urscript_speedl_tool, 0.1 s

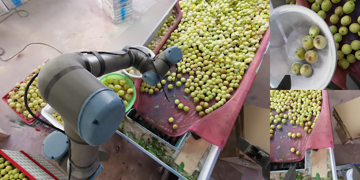R 341 471 24, 27 88 38, 80 1 -60, 88. L 82 808 521, -26 90 36, 56 44 -70, 87. Camera 1049, 0 91 42, 100 0 0

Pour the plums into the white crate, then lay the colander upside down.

speedl(in_tool([0.000, 0.000, 0.000, 0.00, 0.00, 0.00]), a=5) # right
rq_move(0) # right
speedl(in_tool([0.015, 0.056, 0.020, 0.09, -0.02, 0.07]), a=5) # left
rq_move(1) # left
